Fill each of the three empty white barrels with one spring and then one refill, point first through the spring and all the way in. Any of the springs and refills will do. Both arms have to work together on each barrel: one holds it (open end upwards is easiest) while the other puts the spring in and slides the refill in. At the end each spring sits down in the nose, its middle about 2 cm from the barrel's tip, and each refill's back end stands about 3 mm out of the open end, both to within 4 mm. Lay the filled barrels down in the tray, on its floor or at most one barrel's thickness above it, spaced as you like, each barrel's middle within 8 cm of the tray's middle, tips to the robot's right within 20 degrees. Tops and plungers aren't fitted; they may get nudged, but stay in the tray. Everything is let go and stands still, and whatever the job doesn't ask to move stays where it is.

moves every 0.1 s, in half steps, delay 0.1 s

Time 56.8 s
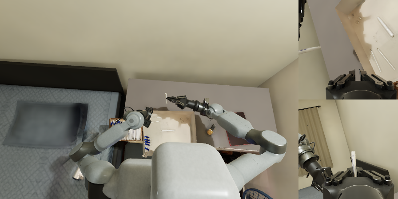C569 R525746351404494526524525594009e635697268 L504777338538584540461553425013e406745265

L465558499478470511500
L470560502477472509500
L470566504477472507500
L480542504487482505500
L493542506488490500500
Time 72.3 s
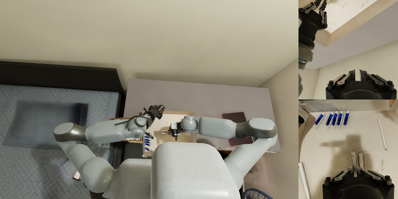C569 R532815308472596499498500600009e627692284 L521753341554563556426504567013e392716288

R498522498501498496492e474486534 L502504498e497474517
R502518502501496496492 L498502502501502504500
R498514500499498496492 L500504500
R500510502
R498508498e482484522 L500506498498504502500
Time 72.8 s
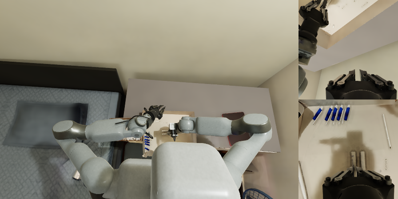C569 R532819308475597499497501600009e622692290 L522754340554564555427503568013e392713290

R498508500e481478524 L502510498499506504500e499476515
R503508504 L500508500e499474516
R501504504502498500514
R502502502502498500513
R502502500500500500510
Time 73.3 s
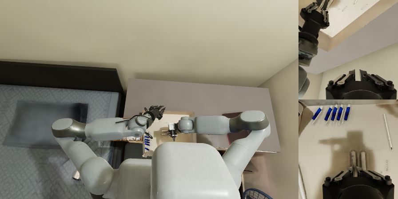C569 R531821308475597499496500600014e620689293 L522756340554565553429502570013e392710292

hold
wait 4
R500498500
Re489482515
Re489482515
hold
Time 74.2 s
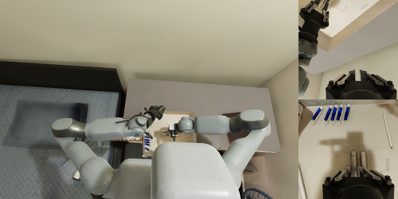C569 R531821308475597499497501600020e620688294 L522756340554565553429502570013e392710292

hold
hold
hold
hold
hold
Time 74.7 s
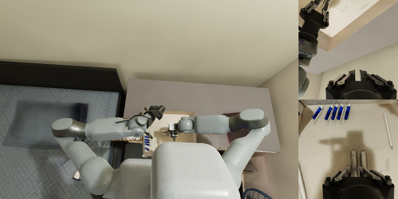C569 R532820308475597499496501600020e619687294 L522756340554565553429502570013e392710292

hold
hold
R502484500498498500500 L502514498497508507500
R504468501496496501500 L505528493494514511500
R507450505494494501500 L505542493493520518500
R511440504494492501500e499432506 L508552488492524520500e516464536
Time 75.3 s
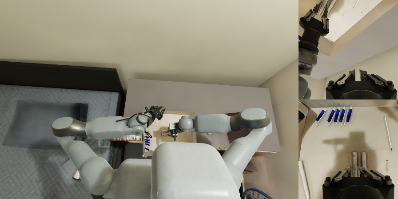C569 R532816307475597495494503600020e619684294 L523760339554570547434500575013e393708294

R517442492494490501500e500428502 L506554491492526522500e521454545
R523446481492488500500 L504554491493526524500
R525466464492492500500 L505556493495526524500
R528482456494494501500 L507556493494526522500e538456547
R528494439492494502500 L506556491492526522500e545446552
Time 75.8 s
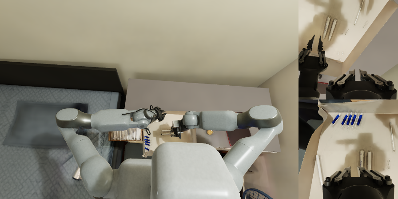C569 R536805301474596487486510598020e621671293 L525774334548582529455495589013e400700303

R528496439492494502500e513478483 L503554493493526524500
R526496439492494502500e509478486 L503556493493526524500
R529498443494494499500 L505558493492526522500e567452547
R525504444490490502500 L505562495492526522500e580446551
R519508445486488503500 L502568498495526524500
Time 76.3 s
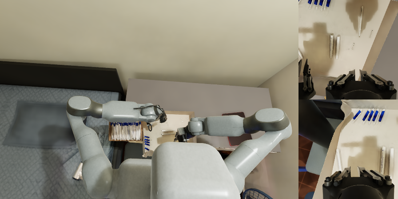C569 R542804286474594478479516596020e625668289 L528788330537592511480496598013e414690315

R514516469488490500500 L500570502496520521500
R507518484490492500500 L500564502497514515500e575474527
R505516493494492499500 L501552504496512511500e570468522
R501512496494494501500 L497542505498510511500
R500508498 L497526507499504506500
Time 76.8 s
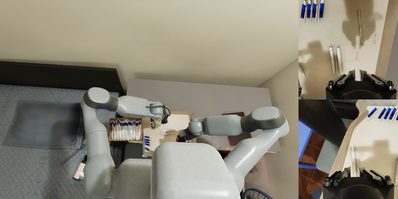C569 R544807280475591468471524593020e623669291 L529803329524597503496498600013e432682323

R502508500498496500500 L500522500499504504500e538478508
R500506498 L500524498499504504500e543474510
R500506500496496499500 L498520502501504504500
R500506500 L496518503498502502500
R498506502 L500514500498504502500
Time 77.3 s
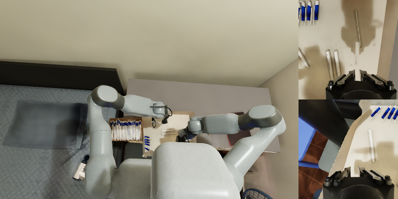C569 R544809280475590465468527591020e621670293 L529808330521598501499499600013e441680325

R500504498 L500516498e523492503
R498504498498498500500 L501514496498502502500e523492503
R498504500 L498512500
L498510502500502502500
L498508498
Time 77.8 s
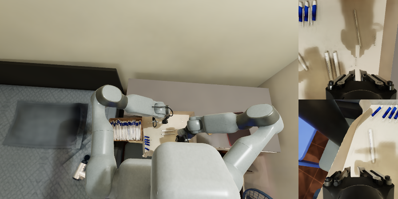C569 R544810280476590464467527590020e620671294 L530811330520598501501499600013e444679325

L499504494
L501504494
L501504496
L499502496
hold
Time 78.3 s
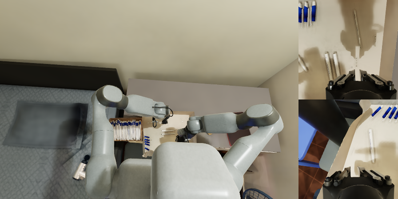C569 R543810279476590464467528590020e620671294 L529812330519598500502499600013e445679325

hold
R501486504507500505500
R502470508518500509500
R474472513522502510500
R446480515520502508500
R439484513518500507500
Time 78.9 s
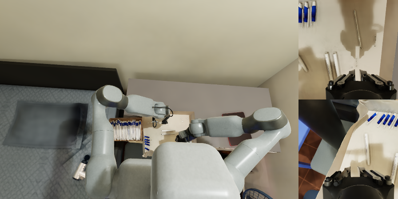C569 R540806282471592475466515593020e624668290 L529812330519598500502499600013e445679325

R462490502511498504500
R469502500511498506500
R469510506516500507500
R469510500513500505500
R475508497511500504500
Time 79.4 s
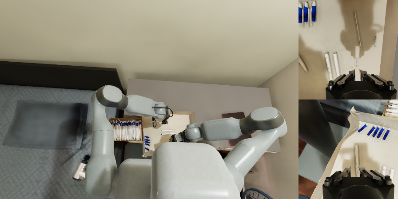C569 R530805285467593487466501594020e623671291 L529812330519598500502499600013e445679325

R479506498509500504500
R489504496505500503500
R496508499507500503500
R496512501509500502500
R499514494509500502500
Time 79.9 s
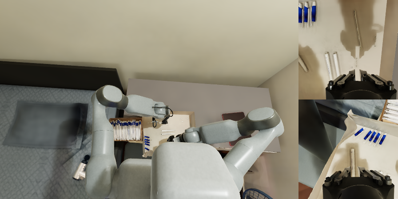C569 R527807285463593495466492594020e623675292 L529812330519598500502499600013e445679325

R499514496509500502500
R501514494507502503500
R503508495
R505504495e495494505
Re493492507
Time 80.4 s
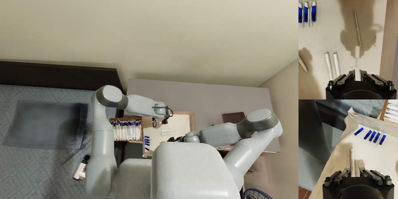C569 R526810284461592500467486593020e623678291 L529812330519598500502499600013e445680325

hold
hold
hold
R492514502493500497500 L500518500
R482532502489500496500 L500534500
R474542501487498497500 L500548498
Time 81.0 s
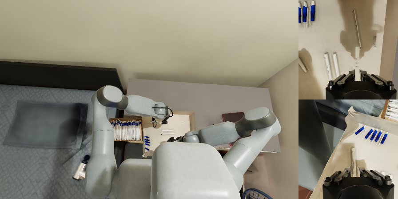C569 R526812285463593497467489594020e621678293 L529813330519598500502499600013e445681325

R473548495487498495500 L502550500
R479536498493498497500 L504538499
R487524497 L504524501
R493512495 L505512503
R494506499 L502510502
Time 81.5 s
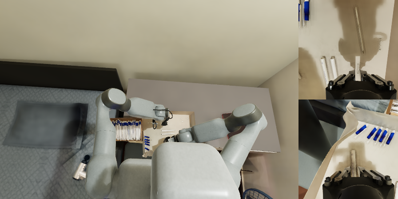C569 R521820284465593491466496594020e613685300 L530822329519598500502500600013e448687325

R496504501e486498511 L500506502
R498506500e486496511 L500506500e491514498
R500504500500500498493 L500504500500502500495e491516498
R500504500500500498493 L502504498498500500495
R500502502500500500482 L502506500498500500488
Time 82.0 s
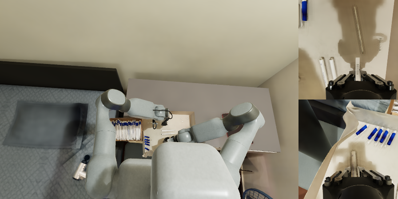C569 R521821284465593491466497594017e611685301 L530823329519598500503499600011e447689324

R498502502500500500486 L500506502500500500491
R504478501499502504492 L496476503504496497500
R509454502497504507492 L492446502503494493500
R522428508499508513492 L494408501503490487500
R531412512497510517492 L495388505509486484497
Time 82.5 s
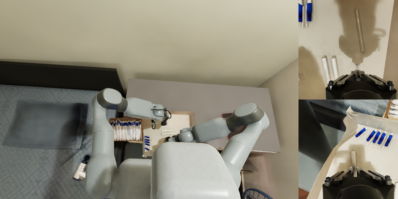C569 R521815284461592490467497594009e616681298 L529817330522597502499498600004e442686324

R556438515497516515492 L494398501508486480497
R570470522499522515492 L498416500508484478497
R568490514498522511492 L496440501507486482497e452466487
R569504518498522511492 L500448500508486480497e461470488
R572512520499522513492 L494450509510484480497
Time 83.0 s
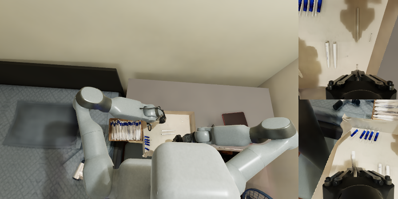C569 R534804286448585494480495598009e633672278 L528796332538592514484492598004e423678320

R567516517498520509492e540512418 L491462504507486484497
R553502528497520515492e532512428 L495452507508484480497
R539486543497520523492 L496438511511478473497
R532478557495520526492 L492436510511476473497
R519470561495518527492 L497438505511478473497
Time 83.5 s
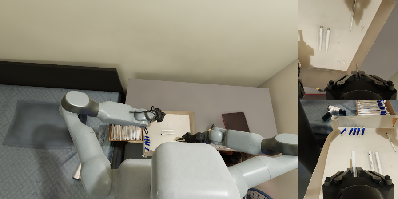C569 R545803293434575500497497600009e640673262 L525783336551581530465487593004e410677314

R505462564497516527492 L496436509510478471497
R499460564495514527492 L493438507510478471497
R489454566496510529492 L494438509510478471497e454534465
R485454566498510529492e494520520 L495438507510478471497e463538467
R479450566498508529492e493526518 L492438510511476473497
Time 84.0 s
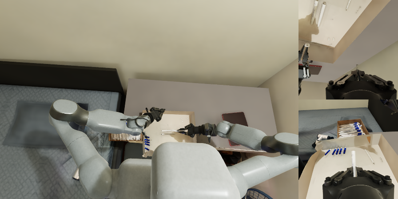C569 R544792309417555507510502600009e640675263 L524766340561562550443489582004e398683306

R475448564496508529492 L493438507511478473497
R471448565496508529492 L494438509510478471497
R468446564496508531492 L492440512510476471497
R468446564496508531492e490542519 L492438510511476473497
R468448564498508529492e490548510 L494440509511478473497e500544490
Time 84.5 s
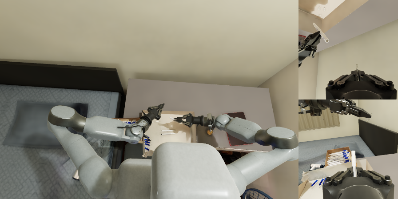C569 R537777326405529513517509598009e637681270 L521749344560539570425498566004e394690302

R469446568496510531492 L496438509510478471497e506550491
R468446564496508531492 L492442512510478471497
R466444562498506531492e483550518 L496440511510478471497
R466440562498506531492e484554510 L495440513511478473497
R476446550497508525492 L504458522510482478497
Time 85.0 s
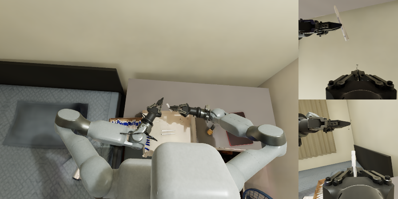C569 R530761343402502520520517596009e634692274 L519733348551516585414512550004e397701301

R482460530495506517492 L510480527507486482497e529552500
R488466519497504513492 L508490529505488487497e523554491
R488472513498504511492e503524483 L503494524504490489497
R491480508500502508492e504526479 L504496518503492493497
R499482506499504506492 L505500515501494496497
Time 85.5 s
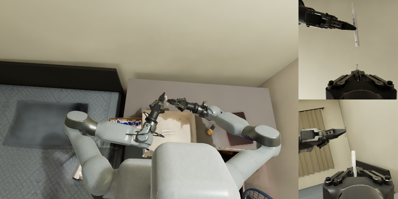C569 R525752350404489525522522595009e632697274 L521727354543505590411521541004e403711301

R501486504499502504492 L507502515e507534486
R499484504499502504492 L506502517501498496497e504538479
R499488504e503516483 L501506516501496496497
R499488504499502504492e504518481 L503504514
R503488505499504504492 L504504511502496498497
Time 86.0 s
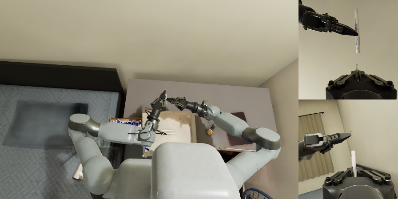C569 R525748351404486526522523595009e633700271 L522727357541502591411523539004e405717299

R500490502499502504492 L504502511e510526488
R501490504 L506502509e505528483
R500496500 L501502506
Re502510489
Re502510489
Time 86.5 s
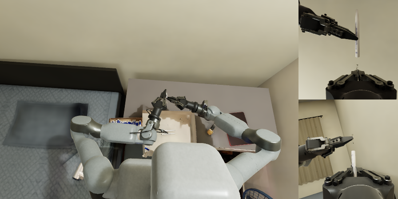C569 R525746351405484527523524594009e633701270 L523727359539501592411524538004e406720298

hold
hold
hold
hold
hold
